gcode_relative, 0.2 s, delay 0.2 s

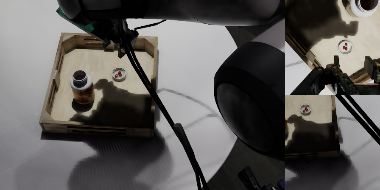R 691 24 135, 0 2 -100, 96 29 0, 49. Camera 160 278 806, 47 -30 -83, -54 -84 0

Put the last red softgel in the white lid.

G91 G1 X0.2 Y0.1 Z0.1 A0.2 B0.1 C-0.1 S70.4
